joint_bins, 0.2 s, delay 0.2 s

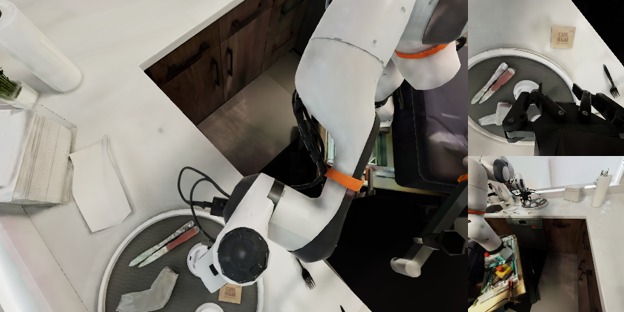R joints 25 36 37 -93 -25 124 -19, 390 577 72, 1 6 -100, -100 2 -1, 76. Camera 405 522 737, 4 -29 -96, -99 -15 0

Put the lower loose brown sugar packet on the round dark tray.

120 119 130 114 132 132 126 242
